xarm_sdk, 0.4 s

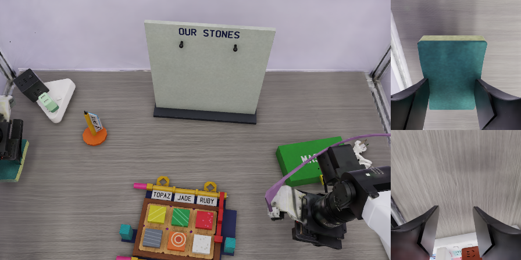R 218 -259 105, 4 26 -96, 99 -13 0, 47. L 414 467 66, 31 0 -95, 0 -100 0, 55. Camera -11 2 861, 54 -1 -84, -1 -100 1
right.set_servo_cartesian([217.7, -258.6, 105.2, 179.9, -15.5, 82.7])
right.set_gripper_position(462)
left.set_servo_cartesian([413.7, 466.5, 65.5, -179.7, -17.8, -0.1])
left.set_gripper_position(536)

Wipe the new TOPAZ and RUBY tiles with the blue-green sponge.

right.set_servo_cartesian([217.7, -258.6, 105.4, 179.9, -15.5, 82.8])
right.set_gripper_position(467)
left.set_servo_cartesian([382.4, 399.3, 109.4, -180.0, -16.9, -1.6])
left.set_gripper_position(135)
